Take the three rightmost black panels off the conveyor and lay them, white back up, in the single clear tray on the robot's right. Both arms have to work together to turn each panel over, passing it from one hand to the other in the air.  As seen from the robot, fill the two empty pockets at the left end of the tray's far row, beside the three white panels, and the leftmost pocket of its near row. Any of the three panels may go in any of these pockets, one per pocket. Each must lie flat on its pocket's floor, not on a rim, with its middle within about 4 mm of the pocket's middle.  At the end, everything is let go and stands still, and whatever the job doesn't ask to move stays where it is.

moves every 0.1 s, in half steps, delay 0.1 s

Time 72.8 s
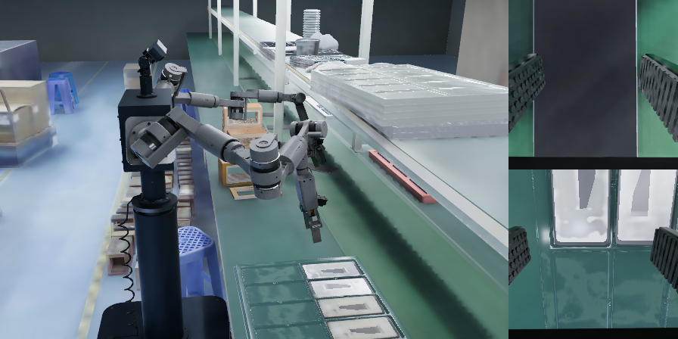C520 R544671587519598502514500401079e507598516 L578699823535591478447500415064e478619823

L501488499500500500516
L500494500500500500516
L500496500500500500513
hold
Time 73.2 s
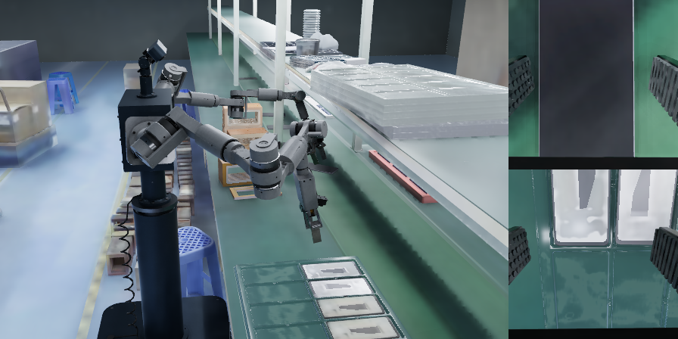C520 R544671587519598502514500401079e507598516 L578697823535591478447500415078e478617824

hold
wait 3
L500504500499500501500
L499508499497500503500
L499508496494500503500
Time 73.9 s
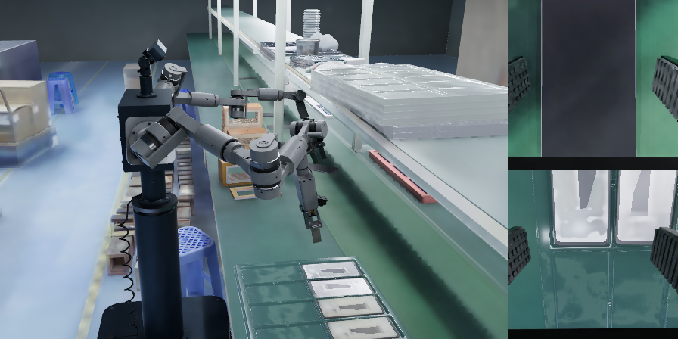C520 R544671587519598502514500401079e507598516 L578697824535591478447499415079e479617823

L497510494
L500504497
Le506498492
hold
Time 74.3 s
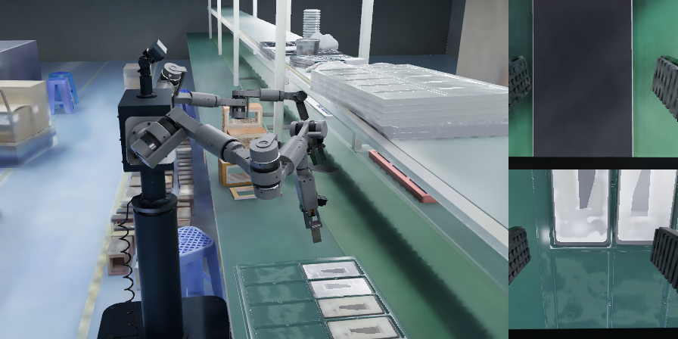C520 R544671587519598502514500401079e507598516 L577698823534591476447497415079e480617821

hold
hold
hold
L504502504503500500500
L508504509506500497500
